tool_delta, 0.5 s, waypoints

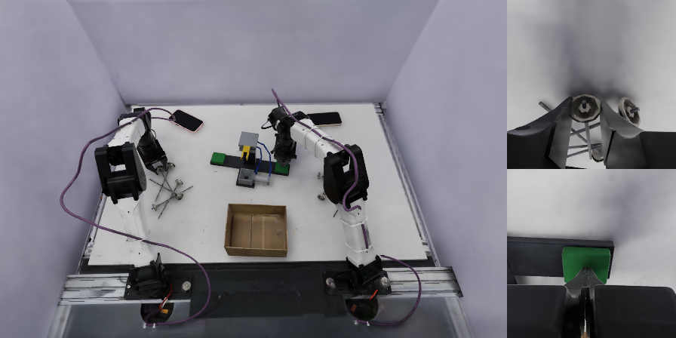R 109 884 585, 3 97 24, 99 0 -15, 0. L -365 911 575, -2 100 2, 86 1 52, 30. Camera 926, 0 85 53, 100 0 0

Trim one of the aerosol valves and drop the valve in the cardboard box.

R494501522498497500500 L502503474498504501470
